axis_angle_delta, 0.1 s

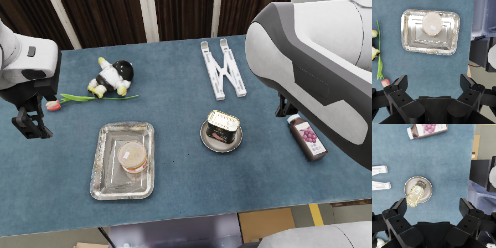R 336 -245 319, 1 0 -100, -100 0 -1, 85. L 332 250 324, 1 -2 -100, -100 -2 -1, 85. Camera 4 -16 824, 49 -4 -87, -10 -100 -1

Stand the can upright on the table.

right position: 0.7 0.8 -1.7; rotation: 0.01 0.00 -1.00 3.0
